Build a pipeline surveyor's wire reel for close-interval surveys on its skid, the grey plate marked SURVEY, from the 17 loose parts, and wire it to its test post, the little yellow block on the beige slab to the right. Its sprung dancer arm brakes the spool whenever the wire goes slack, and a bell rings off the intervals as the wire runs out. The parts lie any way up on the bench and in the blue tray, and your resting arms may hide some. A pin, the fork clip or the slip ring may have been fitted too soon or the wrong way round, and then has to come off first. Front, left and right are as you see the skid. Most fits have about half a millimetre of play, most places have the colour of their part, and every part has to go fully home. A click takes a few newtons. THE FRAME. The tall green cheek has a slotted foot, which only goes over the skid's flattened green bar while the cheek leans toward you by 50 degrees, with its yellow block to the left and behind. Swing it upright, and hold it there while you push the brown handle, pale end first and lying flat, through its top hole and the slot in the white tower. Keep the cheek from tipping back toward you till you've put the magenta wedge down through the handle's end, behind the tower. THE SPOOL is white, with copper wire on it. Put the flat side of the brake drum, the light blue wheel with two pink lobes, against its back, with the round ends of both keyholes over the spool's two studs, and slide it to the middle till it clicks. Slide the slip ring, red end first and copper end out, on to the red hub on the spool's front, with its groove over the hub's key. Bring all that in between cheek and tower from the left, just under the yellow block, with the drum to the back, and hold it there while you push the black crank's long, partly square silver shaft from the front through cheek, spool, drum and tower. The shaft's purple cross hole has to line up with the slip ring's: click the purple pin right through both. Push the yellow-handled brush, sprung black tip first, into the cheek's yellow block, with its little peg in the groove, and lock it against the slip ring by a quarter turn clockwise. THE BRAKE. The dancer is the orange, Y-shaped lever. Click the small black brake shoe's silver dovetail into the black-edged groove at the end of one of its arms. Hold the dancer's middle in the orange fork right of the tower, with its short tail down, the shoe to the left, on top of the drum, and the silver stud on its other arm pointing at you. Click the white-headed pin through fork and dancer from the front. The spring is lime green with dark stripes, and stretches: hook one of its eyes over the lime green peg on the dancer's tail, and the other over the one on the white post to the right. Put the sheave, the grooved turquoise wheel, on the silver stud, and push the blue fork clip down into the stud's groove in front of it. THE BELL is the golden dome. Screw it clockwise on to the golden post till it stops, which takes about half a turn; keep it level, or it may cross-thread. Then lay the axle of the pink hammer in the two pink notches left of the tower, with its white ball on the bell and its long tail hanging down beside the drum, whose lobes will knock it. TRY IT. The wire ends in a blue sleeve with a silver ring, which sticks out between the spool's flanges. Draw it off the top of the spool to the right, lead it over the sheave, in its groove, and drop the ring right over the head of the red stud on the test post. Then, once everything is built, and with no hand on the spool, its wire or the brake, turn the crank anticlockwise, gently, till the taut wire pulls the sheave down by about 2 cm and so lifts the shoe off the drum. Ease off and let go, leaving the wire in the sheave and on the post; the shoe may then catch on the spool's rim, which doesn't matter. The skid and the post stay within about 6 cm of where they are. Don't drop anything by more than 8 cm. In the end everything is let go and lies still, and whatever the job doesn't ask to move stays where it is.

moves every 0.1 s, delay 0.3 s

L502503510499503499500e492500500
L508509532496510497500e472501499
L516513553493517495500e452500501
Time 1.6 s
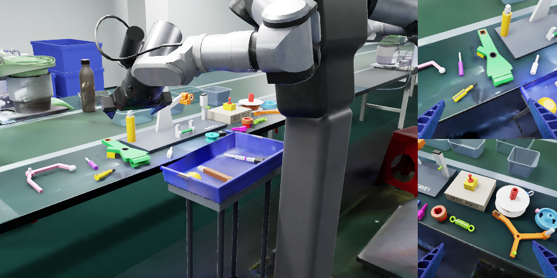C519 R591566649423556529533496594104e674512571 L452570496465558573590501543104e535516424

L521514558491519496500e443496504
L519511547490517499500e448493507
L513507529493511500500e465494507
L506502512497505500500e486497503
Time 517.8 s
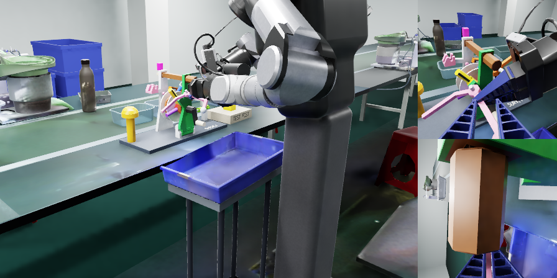C519 R487574562420543458525587542008e591519634 L495561555465508593593489536025e544531431

hold
hold
R506502503497501497493e505498502
R523506511489505491493e521495506
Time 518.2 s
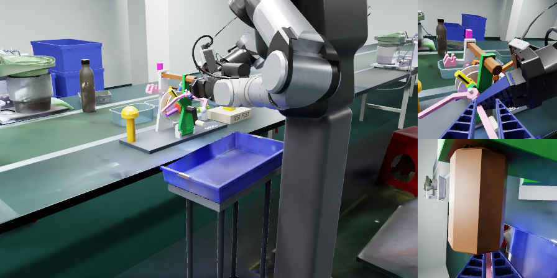C519 R487574562420543458525587542008e592518634 L495561556463507593591485538025e546533432

R543509520481511484493e540490510
R559509523474516478493e555484509
R567504520470518477493e561478506
R565497517469520478493e560473500
R557493513472520480493e553471496
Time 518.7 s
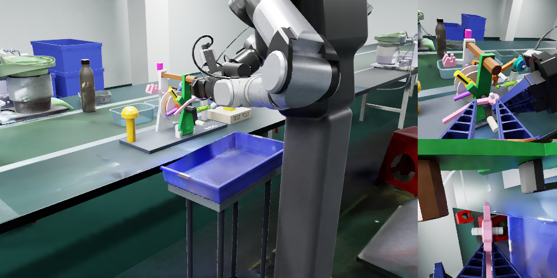C519 R503577570424550458549586513008e606514636 L495561556463507593592485537025e546533432

R544492508478517484493e540474494
R526493503486511490493e524483495
R510496500494504497493e509493498
R501498499
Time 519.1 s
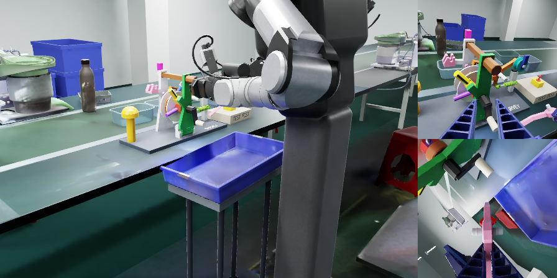C519 R526575576427554458568564465008e625504637 L495561556463507593592485537025e546533432

hold
hold
hold
R498500497e499504500
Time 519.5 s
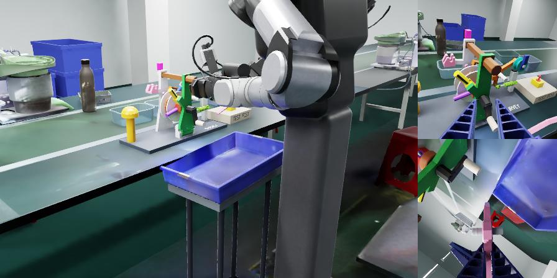C519 R529574576427554458568560459008e630502636 L495561556463507593592485537025e546533432

R493499487497500500493e497515499
R485495476493502500493e496529497
R477489473490505501493e497541492
R469482481488510503493e501548485
R465478495487515503494e506551478
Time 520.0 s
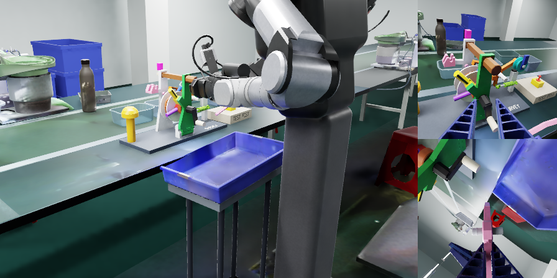C519 R526574572427553457568558456008e630509634 L495561556463507593592485537025e546533432

R466477511487519503494e510548472
R471479524488521503494e512541471
R480485529491519502494e511530474
R489491522494513501493e508518483
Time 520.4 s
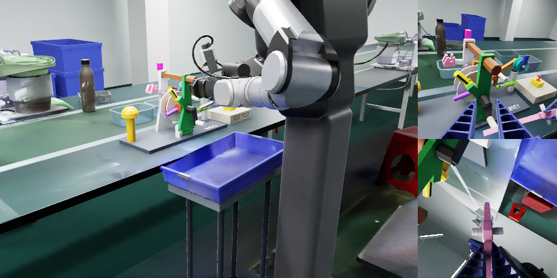C519 R512566569417543464555550433008e631526627 L495561556463507593592485537025e546533432

R496496509497505501494e503507493
hold
hold
hold
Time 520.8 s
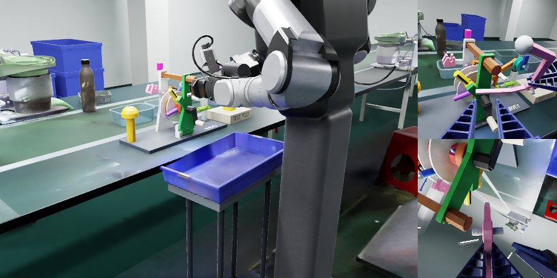C519 R507562577411538476540545420008e634536620 L495561556463507593592485537025e546533432

hold
R495503500e495505498
R481511497500501500493e482517494
R467518490e467528489
R460522480e458530486
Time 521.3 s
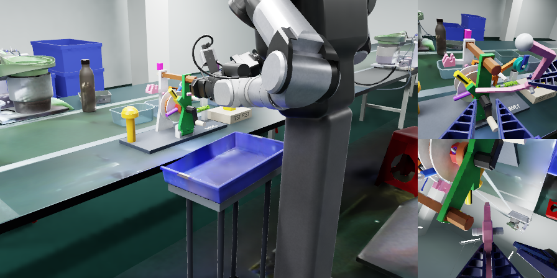C519 R506562577411538476540544420008e632538619 L495561556463507593592485537025e546533432

R463520477e459525486
R475514481e471515490
R490506491e487506496
R498502498
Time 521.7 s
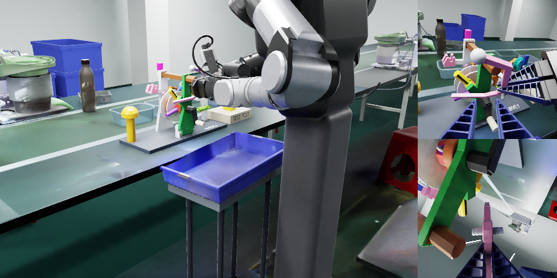C519 R493569572410538477539545420008e622547615 L495561556463507593592485537025e546533432

hold
hold
hold
L498500505
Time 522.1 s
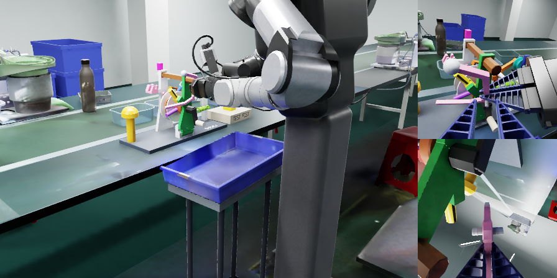C519 R489572569410538477539545420008e615550612 L495561556463507593592485537025e546533433

L496500509
L497499506
L497500505
L496501507501500500500
L496501507
L497502506
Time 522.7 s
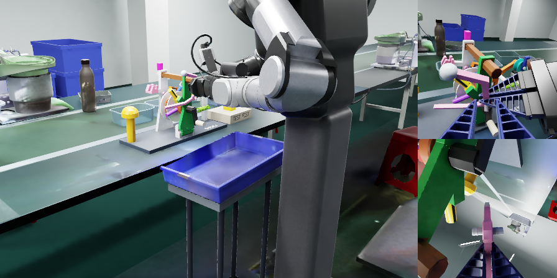C519 R489572569410538477539545420008e615550612 L494560559463507593592485537025e545536434

L498501506
L498501506
L497501505
L497501505
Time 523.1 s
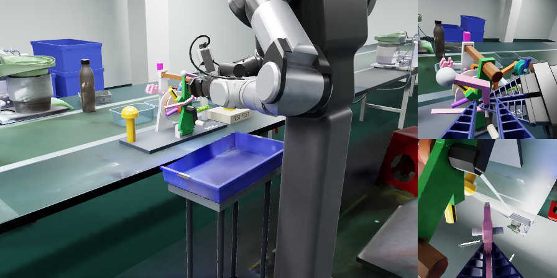C519 R489572569410538477539545420008e615550612 L493560562464506593592485537025e544539436

L498501504
L498501504
L498501503
L498501503
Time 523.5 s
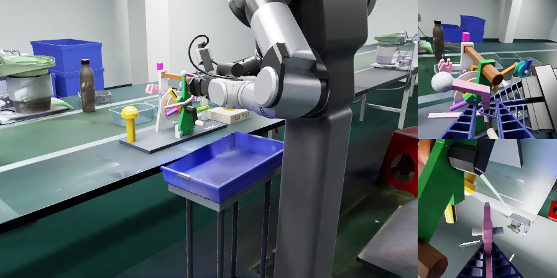C519 R489572569410538477539545420008e615550612 L492560564464505593592485537025e543541438

L498501503
L499501502
L499501502
L499502503
